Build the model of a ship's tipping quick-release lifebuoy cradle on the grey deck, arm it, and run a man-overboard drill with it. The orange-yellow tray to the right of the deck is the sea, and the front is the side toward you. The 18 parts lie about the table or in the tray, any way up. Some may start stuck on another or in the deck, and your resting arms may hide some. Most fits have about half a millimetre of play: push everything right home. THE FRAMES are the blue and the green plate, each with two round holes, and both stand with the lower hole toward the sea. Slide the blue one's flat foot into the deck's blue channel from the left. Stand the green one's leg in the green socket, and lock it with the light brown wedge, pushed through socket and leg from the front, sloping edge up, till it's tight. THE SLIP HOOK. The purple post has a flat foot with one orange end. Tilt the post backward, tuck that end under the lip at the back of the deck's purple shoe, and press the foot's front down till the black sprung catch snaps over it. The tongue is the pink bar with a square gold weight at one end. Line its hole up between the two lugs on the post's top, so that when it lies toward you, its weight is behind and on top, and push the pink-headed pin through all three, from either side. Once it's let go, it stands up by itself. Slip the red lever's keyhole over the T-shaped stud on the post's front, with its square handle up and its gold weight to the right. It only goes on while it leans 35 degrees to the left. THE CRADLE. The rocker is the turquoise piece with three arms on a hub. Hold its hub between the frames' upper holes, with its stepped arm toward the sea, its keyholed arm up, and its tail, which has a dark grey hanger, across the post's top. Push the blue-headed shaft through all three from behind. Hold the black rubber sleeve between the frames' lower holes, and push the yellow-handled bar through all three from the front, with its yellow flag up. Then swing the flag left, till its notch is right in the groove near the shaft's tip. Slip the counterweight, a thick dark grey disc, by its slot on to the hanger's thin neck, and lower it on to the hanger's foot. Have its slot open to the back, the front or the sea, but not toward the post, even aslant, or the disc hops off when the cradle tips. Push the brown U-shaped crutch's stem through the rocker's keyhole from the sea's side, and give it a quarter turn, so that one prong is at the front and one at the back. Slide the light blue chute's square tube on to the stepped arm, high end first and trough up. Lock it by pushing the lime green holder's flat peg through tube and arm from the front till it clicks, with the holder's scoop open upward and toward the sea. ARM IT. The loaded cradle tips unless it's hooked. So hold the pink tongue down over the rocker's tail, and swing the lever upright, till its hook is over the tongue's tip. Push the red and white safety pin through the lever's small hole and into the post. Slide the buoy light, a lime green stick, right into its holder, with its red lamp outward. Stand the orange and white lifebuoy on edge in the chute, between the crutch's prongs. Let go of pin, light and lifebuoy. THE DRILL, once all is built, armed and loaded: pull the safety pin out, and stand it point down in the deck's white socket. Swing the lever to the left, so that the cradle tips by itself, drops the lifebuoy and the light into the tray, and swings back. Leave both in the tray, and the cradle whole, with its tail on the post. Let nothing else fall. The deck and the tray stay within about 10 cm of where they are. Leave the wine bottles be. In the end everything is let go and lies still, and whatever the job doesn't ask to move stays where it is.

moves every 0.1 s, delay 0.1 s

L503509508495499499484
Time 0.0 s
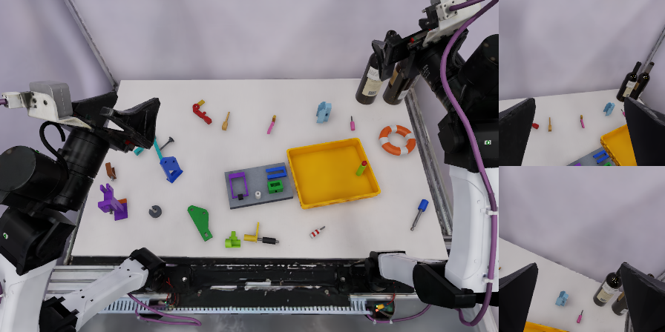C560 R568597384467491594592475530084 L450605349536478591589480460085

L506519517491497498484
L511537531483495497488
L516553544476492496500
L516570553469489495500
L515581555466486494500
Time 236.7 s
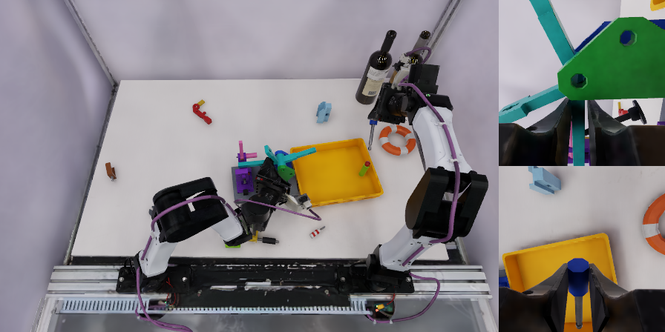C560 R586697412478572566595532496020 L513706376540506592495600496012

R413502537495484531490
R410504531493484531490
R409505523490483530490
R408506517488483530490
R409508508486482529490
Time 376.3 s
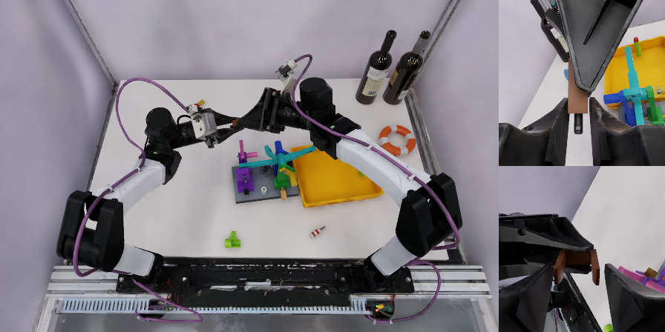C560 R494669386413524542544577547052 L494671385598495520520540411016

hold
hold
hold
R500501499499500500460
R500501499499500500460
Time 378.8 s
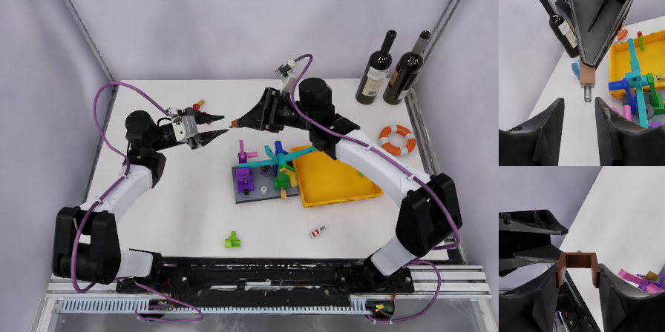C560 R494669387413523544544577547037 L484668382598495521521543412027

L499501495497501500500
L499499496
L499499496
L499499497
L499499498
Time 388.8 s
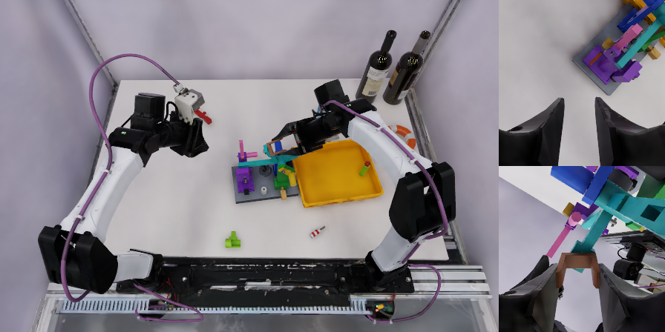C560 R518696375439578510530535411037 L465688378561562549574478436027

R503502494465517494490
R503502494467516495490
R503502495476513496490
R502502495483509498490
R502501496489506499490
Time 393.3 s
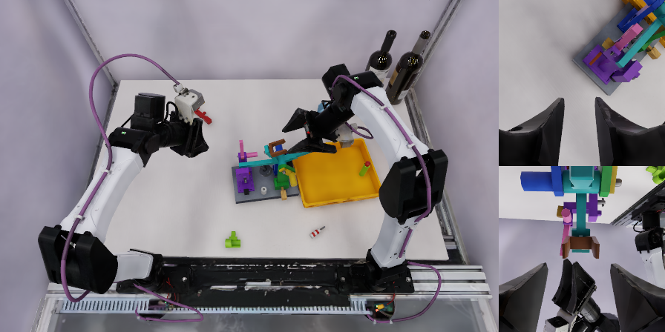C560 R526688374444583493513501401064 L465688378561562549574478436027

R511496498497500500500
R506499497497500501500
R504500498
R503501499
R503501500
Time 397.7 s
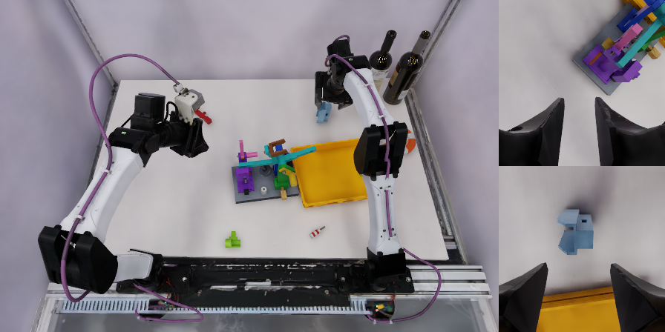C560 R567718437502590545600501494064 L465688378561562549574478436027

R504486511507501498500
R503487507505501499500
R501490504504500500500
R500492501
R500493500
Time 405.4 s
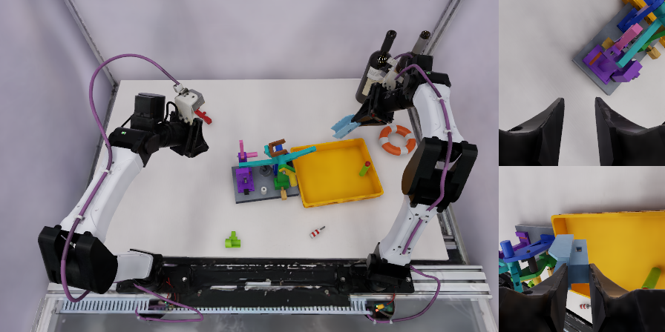C560 R575699400438569538573568496020 L465688378561562549574478436027

R473467454505496540490
R477474468505497532490
R478485482503497524490
R479494487500497520490
R480499491498498516490
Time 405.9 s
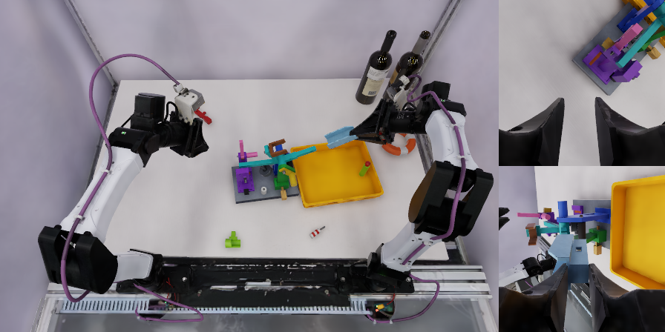C560 R568691388421546542552585504020 L465688378561562549574478436027

R478502493497497513490
R481502495496498511490
R482501496496497511490
R486501495496497510490
R489502494495497510490
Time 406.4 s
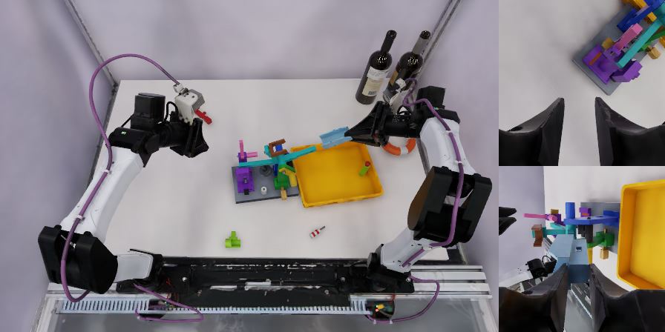C560 R565691388420543543549587506020 L465688378561562549574478436027

R490502493494497510490
R490502492494497510490
R490502492494497510490
R490502492494497510490
R491501493495497509490
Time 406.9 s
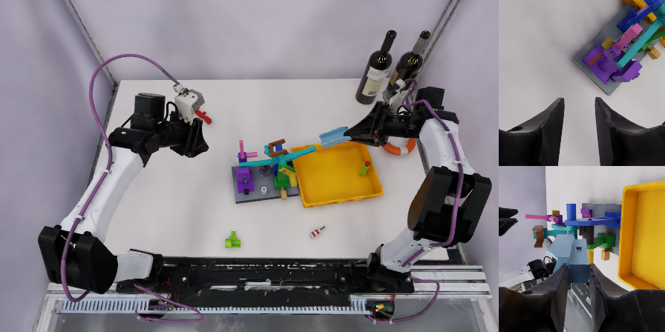C560 R565692388419541542547588504020 L465688378561562549574478436027

R493500495496498507490
R496501498497498504490
R498502499498499502490
R500503500
R501504501
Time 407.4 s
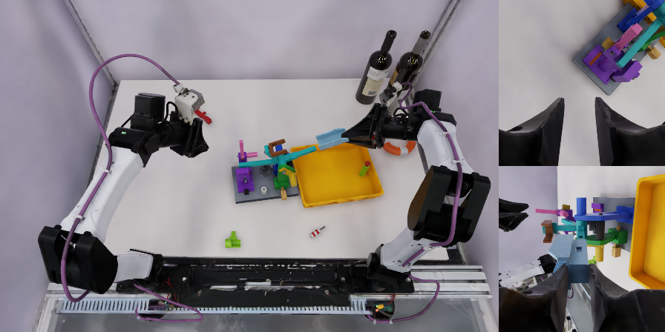C560 R562691386416537540542591504020 L465688378561562549574478436027

R501503500
R501503500
hold
hold
hold
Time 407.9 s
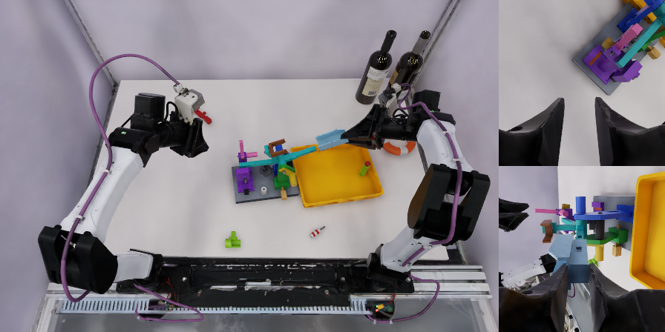C560 R562692386416537539541591502020 L465688378561562549574478436027

R500501500
R499501500500500500490
R497502500
R495503499
R495503499
R495502500
R498500501
R499499501
R500498501
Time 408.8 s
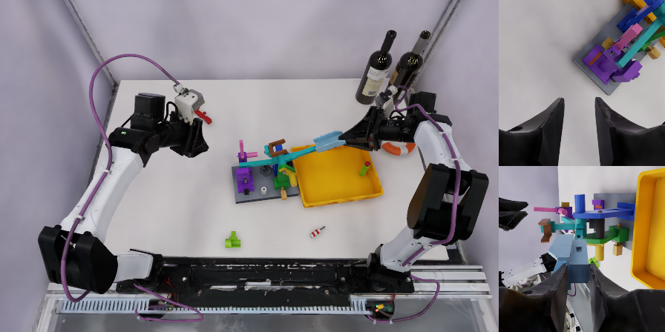C560 R561693386415537538541591502020 L465688378561562549574478436027

R500498501
R500498501
R500498501
R500498500
R500497500
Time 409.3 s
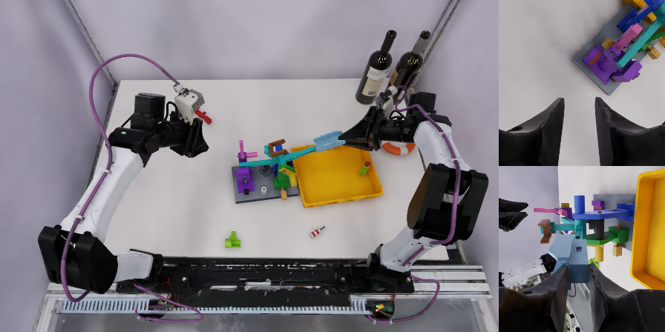C560 R561693386415537538540591501020 L465688378561562549574478436027

R500497500
R500497500
R500498500
hold
hold
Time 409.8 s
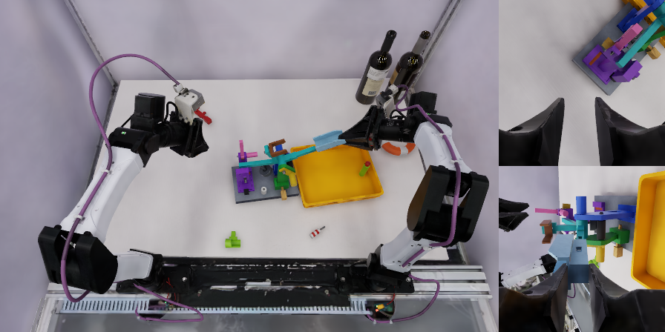C560 R561692386415537539541591503020 L465688378561562549574478436027

hold
hold
R499501500
R498501500
R496502499
R495503499
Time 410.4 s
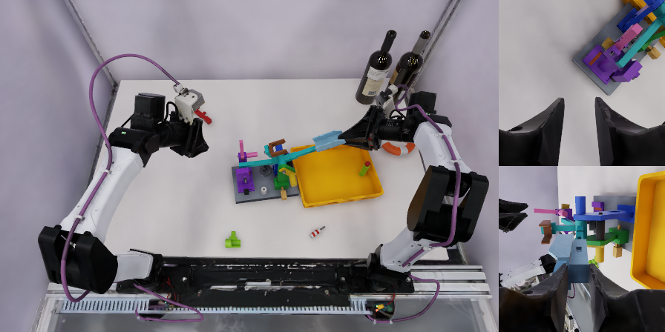C560 R560693386416537539541591502020 L465688378561562549574478436027

R495503499500500499490
R496501500
R498501500
hold
hold
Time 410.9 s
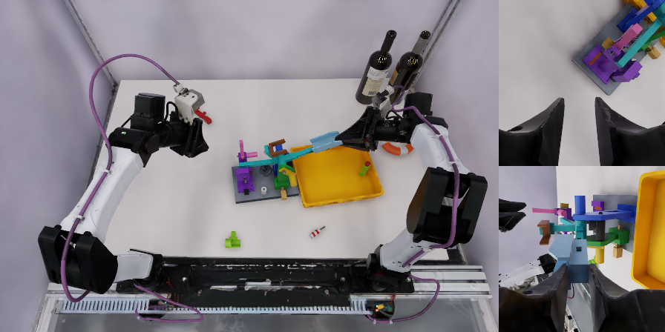C560 R559693386416538538542591502020 L465688378561562549574478436027

hold
R499501500
R497502500
R493504499
R489505499
R488506499
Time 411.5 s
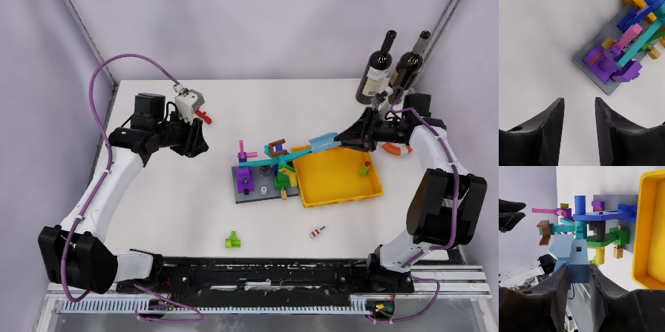C560 R557694385416538538542591503020 L465688378561562549574478436027

R487506500
R490505501
R492505500
R496503501
R498502501
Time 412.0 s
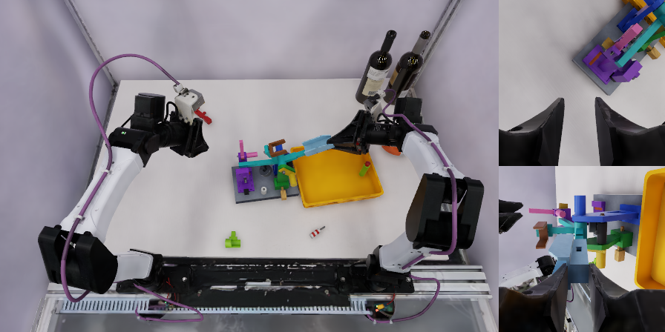C560 R553696384416538539542591503020 L465688378561562549574478436027

hold
hold
hold
hold
R498501500
R497502499
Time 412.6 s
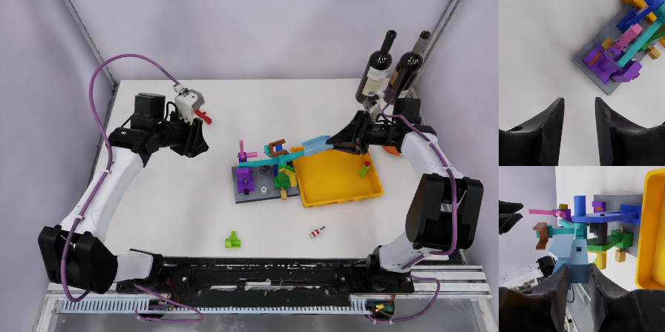C560 R553696385416538539542591502020 L465688378561562549574478436027

R492504498
R489506498
R485508498
R484508499500501500490
R487507499
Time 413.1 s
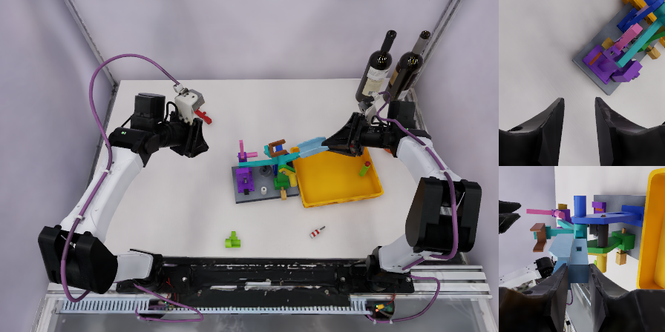C560 R548698384416538539542591504020 L465688378561562549574478436027

R491506500
R496503501
R497503501
R498503501
R498503500
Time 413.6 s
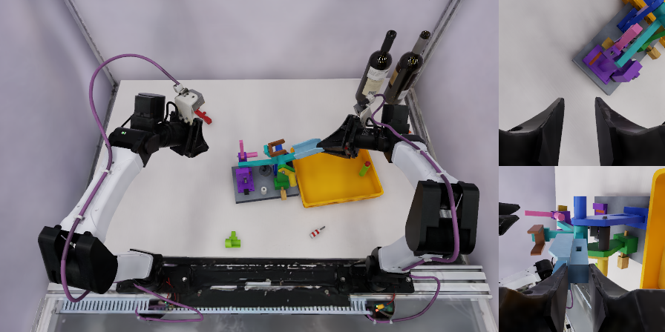C560 R547698384416537540542591503020 L465688378561562549574478436027

R498503500
R498503500
R498503500
R498503500
R498503500
R499503500
R499503500
R499502500
R499502500
R500501500500500500514
R500501500500500500505
hold
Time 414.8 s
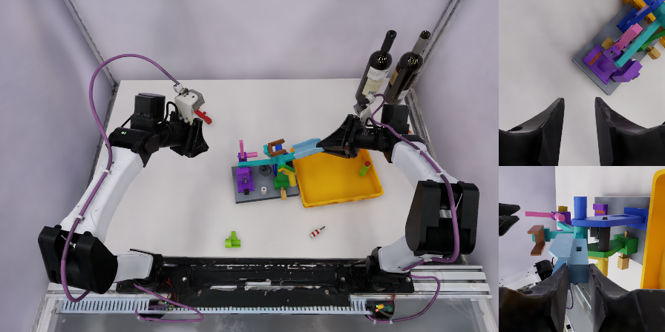C560 R546699383416538540542591504029 L465688378561562549574478436027

R503499501
R504499501
R504499500
R504499500
R504499500
R503499500
R502499499
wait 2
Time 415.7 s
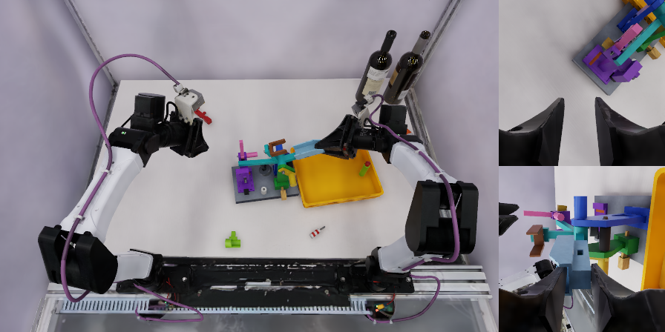C560 R546699383416538539542591503025 L465688378561562549574478436027

hold
R500498501
R500498501
R500498501
R500498501
R499498501
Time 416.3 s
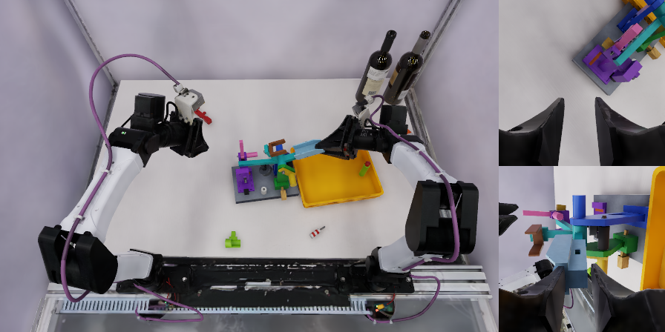C560 R546699383416538539542591503025 L465688378561562549574478436027

R506498500500500500516 L507507493495498500532
R513498500500500499516 L515514486491497500532
R518495499499500499513 L526526472483493502523
R519493499 L533539460476490504500
R518493498499500499500 L535550446470484508500
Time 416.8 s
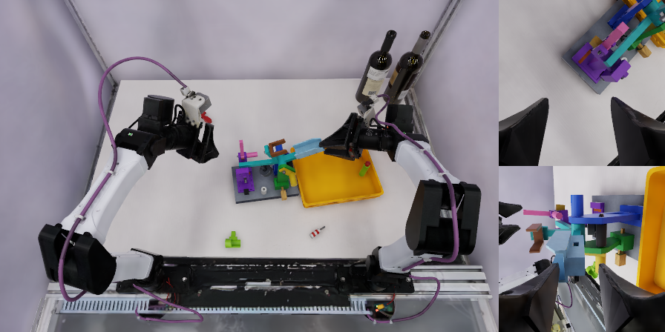C560 R551698384417538541543590503041 L473691371561567542573472438058

R518494497499500498500 L533556438468479512500
R522494498500503495500 L525559433470474517500
R527494500500505493500 L517560432474470520500
R535495503501510487500 L505557433482467523500
R541496506502515481500 L497553435490466525500
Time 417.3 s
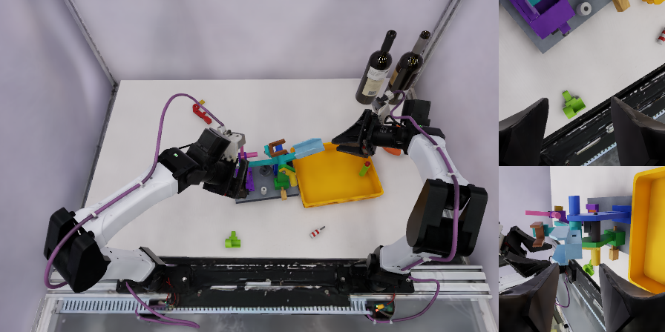C560 R560695384420541545546589502041 L488709343544586525586467461058

R551496508503522473500 L488548442500466525500
R560493509504528466500 L481544449508467523500
R570487509504533463500 L475539462517469519500
R578484509504537461500 L472533473523472515500
R572485506503534467500 L474528489525477509500
